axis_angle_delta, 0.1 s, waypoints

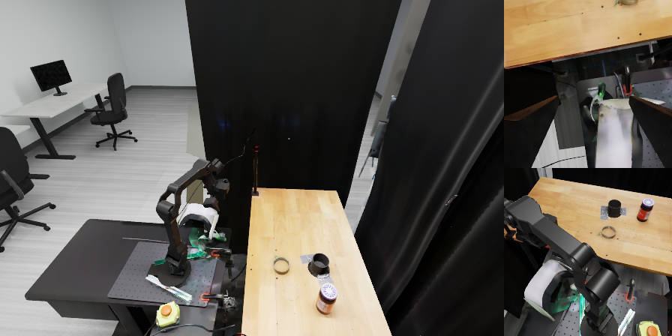R 159 258 240, 32 0 -95, -11 -99 -4, 86. Camera 426 -616 1076, -10 82 -56, 99 12 0

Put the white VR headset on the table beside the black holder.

position: -6.8 -0.2 0.0; rotation: 0.55 -0.55 -0.63 3.8; gripper: 8.6
